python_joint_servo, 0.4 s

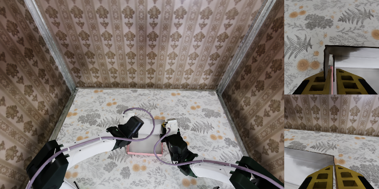R joints 45 82 26 44 34 5, 334 -106 170, 97 17 -18, 18 -98 2, 0. L joints -45 91 59 -21 -32 -35, 340 88 129, 72 1 -69, 1 -100 -1, 2. Camera -81 7 856, 67 2 -74, 3 -100 0
right.servo_j([0.788, 1.429, 0.447, 0.764, 0.595, 0.096])
right.gripper.move(0.000)
left.servo_j([-0.791, 1.595, 1.021, -0.362, -0.556, -0.606])
left.gripper.move(0.002)

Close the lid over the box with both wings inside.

right.servo_j([0.869, 1.525, 0.556, 0.686, 0.858, 0.201])
left.servo_j([-0.791, 1.595, 1.021, -0.362, -0.557, -0.607])
left.gripper.move(0.000)
